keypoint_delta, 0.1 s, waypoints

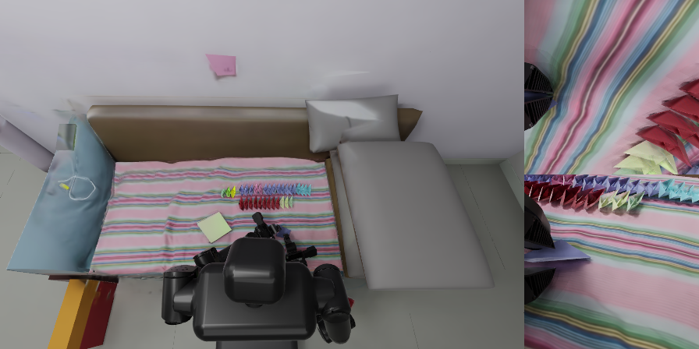R 159 1458 339, -15 62 77, 20 78 -59, 20. L 118 1471 390, 44 83 34, 73 -55 40, 3. Camera 1489, 1 89 46, 100 -1 0

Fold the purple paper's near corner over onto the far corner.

R502483517494508494498512485 L499500500502501498495505494
